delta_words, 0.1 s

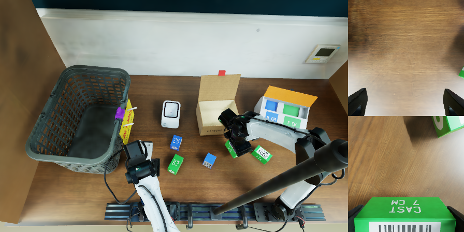R 325 868 394, 24 97 10, 42 -1 -91, 78. L -84 836 285, -1 91 42, 100 0 2, 75. Camera 940, 3 84 54, 100 -4 0

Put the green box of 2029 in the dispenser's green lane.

R right 12 up 11 away 6 ccw 2 tipright 1 close 6 L right 0 tipaway 0 open 1
